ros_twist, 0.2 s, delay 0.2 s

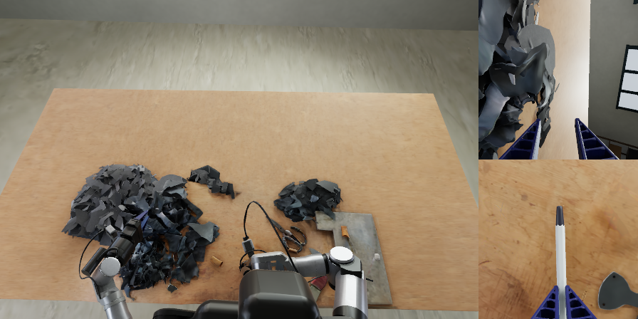R 264 2 61, 31 13 -94, 40 -92 0, 8. L 416 466 185, 90 -16 -41, 40 -7 91, 33. Camera 64 44 1333, 49 3 -87, 5 -100 0

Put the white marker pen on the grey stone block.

right_twist: {linear: {x: 0.015, y: -0.138, z: 0.006}, angular: {x: -0.02, y: 0.00, z: -0.14}}
right_gripper: {position: 0.000}
left_twist: {linear: {x: 0.000, y: 0.000, z: 0.000}, angular: {x: 0.00, y: 0.00, z: 0.00}}
left_gripper: {position: 0.034}
